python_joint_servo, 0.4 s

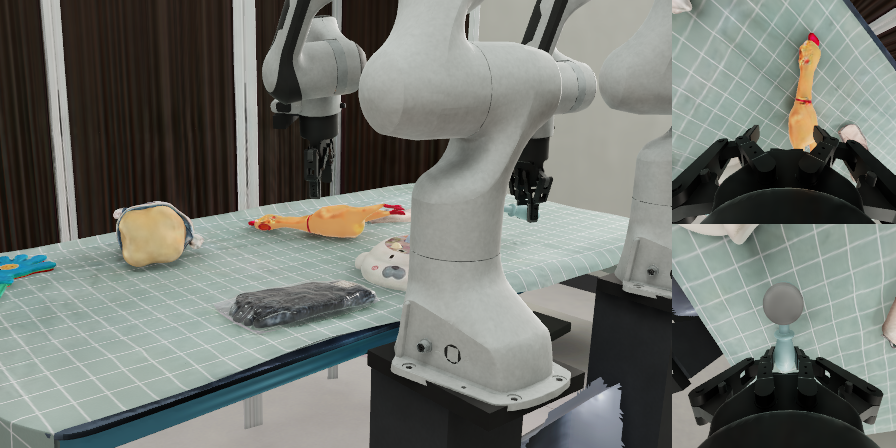R joints -38 -6 31 -169 3 164 -126, 320 -304 66, -2 -3 -100, 95 -32 -1, 29. L joints -11 20 -8 -125 -5 153 -98, 558 44 116, 11 -13 -99, 62 -77 17, 85. Camera -596 895 401, 77 -59 -24, -61 -79 1
right.servo_j([-0.665, -0.100, 0.549, -2.952, 0.053, 2.857, -2.199])
right.gripper.move(0.029)
left.servo_j([-0.194, 0.340, -0.137, -2.185, -0.092, 2.663, -1.711])
left.gripper.move(0.085)

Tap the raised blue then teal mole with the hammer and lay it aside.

right.servo_j([-0.759, -0.005, 0.505, -2.956, -0.071, 2.952, -2.219])
right.gripper.move(0.000)
left.servo_j([-0.209, 0.376, -0.148, -2.147, -0.108, 2.678, -1.723])
